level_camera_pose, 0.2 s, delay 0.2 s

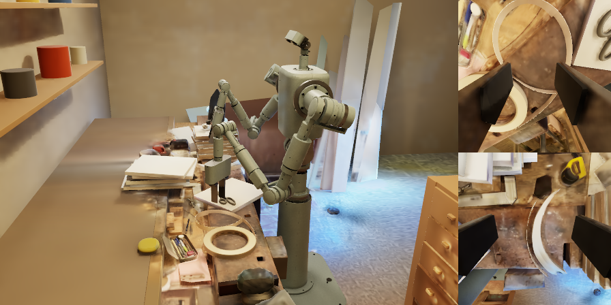R -101 715 2195, -26 96 -4, -7 2 100, 88. L -48 790 1592, -1 100 -1, 54 2 84, 49. Camera 970, 0 34 94, 100 0 0
R475679799474596496493502600088 L488697648499600499554502584049

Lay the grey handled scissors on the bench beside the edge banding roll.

R475679799474596497493502600088 L493703677499600500579501562049
